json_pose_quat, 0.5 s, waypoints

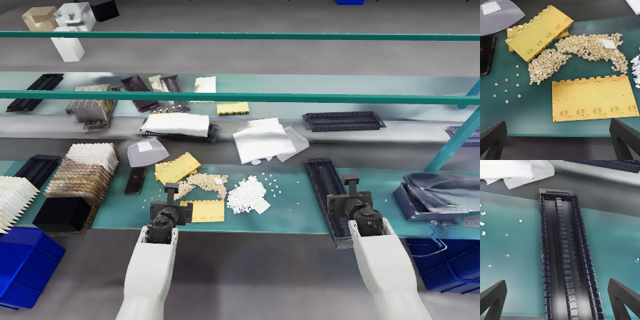R 606 -301 252, 80 -11 -59, 0 -98 17, 89. L 590 293 224, 77 7 -63, -2 -99 -14, 89. Base. Camera 158 60 965, 66 0 -76, 0 -100 0
{"right": {"position": [0.606, -0.301, 0.252], "rotation": [0.079, 0.892, 0.038, 0.444], "gripper": 0.089}, "left": {"position": [0.590, 0.293, 0.224], "rotation": [0.059, -0.903, 0.037, -0.424], "gripper": 0.089}, "base": [0.000, 0.000, 0.000]}

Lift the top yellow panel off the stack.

{"left": {"position": [0.590, 0.293, 0.225]}, "base": [0.025, -0.003, 0.009]}
